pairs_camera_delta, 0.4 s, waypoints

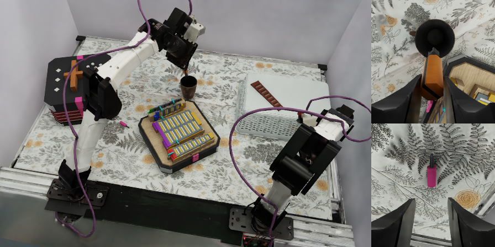R 411 134 1030, -4 39 92, 99 -12 9, 33. L -7 -212 1107, 37 8 93, 77 53 -35, 20. Camera 988, 1 -57 -82

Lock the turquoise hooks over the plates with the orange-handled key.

R: position x=+0 y=+0 z=+0 rotation rx=-0.1 ry=-0.1 rz=+0.7 grip=+1 | L: position x=+6 y=+5 z=+19 rotation rx=-0.2 ry=+0.7 rz=+0.1 grip=-20
